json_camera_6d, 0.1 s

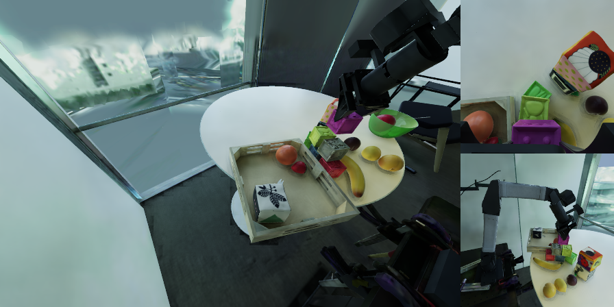R 343 -105 430, -4 18 98, 100 -7 6, 46. Camera 423, 0 -69 -72
{"arm": {"position": [0.343, -0.105, 0.430], "rotation": [-0.078, -0.981, 0.175, 0.996, -0.069, 0.058], "gripper": 0.046}}

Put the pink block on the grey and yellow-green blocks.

{"arm": {"position": [0.341, -0.101, 0.437], "rotation": [-0.076, -0.985, 0.155, 0.996, -0.068, 0.061], "gripper": 0.036}}
